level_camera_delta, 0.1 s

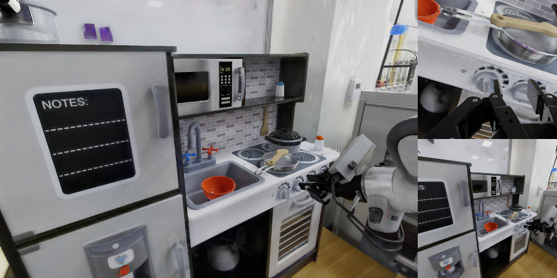R 272 319 514, -44 40 80, 76 -30 57, 36. Camera 325, -1 32 95, 100 4 0

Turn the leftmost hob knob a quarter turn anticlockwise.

R516456491499501501500
